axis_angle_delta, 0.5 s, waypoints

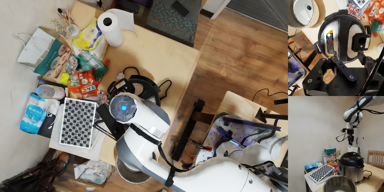R 614 -41 412, 0 -1 -100, 86 -52 0, 61. Camera 576 -73 1238, 1 -3 -100, -91 -41 0

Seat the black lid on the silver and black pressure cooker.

done
